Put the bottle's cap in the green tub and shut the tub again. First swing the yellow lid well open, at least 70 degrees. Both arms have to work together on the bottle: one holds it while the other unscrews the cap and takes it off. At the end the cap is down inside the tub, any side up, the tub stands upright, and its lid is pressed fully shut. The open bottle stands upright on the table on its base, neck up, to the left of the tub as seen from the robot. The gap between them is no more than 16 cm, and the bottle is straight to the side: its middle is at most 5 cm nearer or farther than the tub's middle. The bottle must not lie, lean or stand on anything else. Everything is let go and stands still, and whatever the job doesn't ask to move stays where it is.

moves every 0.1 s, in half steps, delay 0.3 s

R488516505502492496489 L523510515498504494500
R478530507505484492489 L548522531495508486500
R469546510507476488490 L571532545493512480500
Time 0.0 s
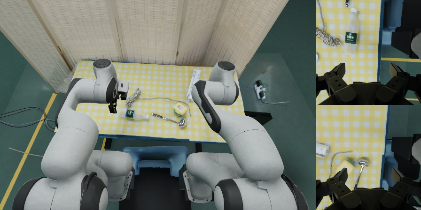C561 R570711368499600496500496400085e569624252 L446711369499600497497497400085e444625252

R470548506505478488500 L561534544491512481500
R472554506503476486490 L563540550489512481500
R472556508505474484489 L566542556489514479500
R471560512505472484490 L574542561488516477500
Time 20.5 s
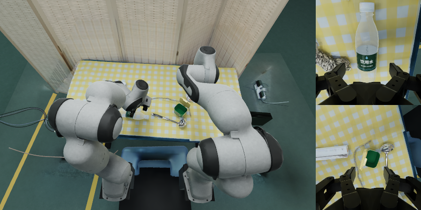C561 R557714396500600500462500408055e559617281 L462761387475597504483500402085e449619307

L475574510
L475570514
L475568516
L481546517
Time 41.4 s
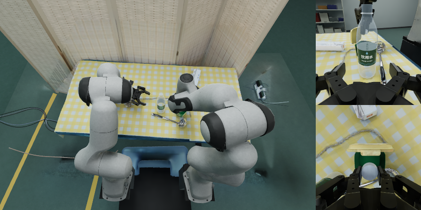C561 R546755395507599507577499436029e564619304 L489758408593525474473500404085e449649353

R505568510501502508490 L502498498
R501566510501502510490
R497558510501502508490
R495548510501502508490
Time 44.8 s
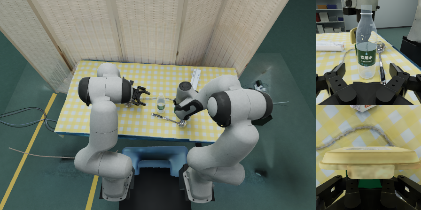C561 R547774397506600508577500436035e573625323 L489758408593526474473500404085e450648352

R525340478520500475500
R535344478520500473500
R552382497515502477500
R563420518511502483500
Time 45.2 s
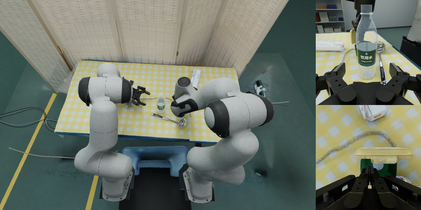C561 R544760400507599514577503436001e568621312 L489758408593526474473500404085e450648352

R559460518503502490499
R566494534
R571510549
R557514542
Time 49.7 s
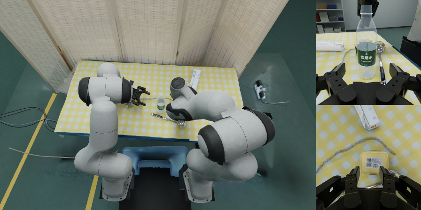C561 R542747396517596523577502436045e560617294 L489758408593526474473500404085e450648352

R511490489498498498509
R510488493
R508488495
R504492498
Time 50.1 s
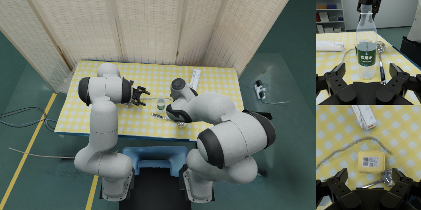C561 R544747394517596522577501436085e560617292 L489758408593526474473500404085e450648352

R502496498
hold
R496502498
R494504500
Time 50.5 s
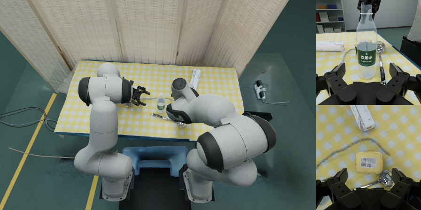C561 R545745393518596522577500436085e559617289 L489758408593526474473500404085e450648352

R494504500
R494502500
R494502500
R496502500
R496502500
hold
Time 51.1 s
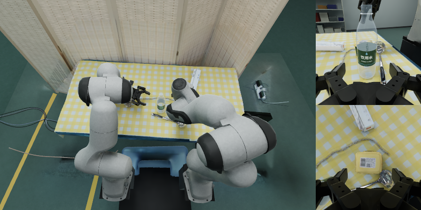C561 R545745393519596522577500436085e559617289 L489758408593526474473500404085e450648352

hold
hold
hold
hold
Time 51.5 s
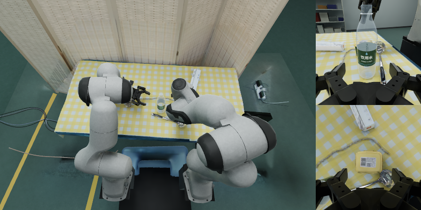C561 R545745393518596522577500436085e559617289 L489758408593526474473500404085e450648352

hold
hold
hold
hold
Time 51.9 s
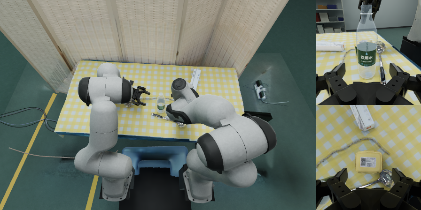C561 R545745393518596522577500436085e559617289 L489758408593526474473500404085e450648352

hold
hold
hold
hold
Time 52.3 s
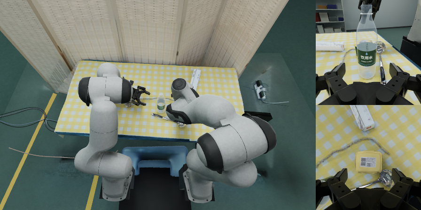C561 R545745393518596522577500436085e559617289 L489758408593526474473500404085e450648352

done
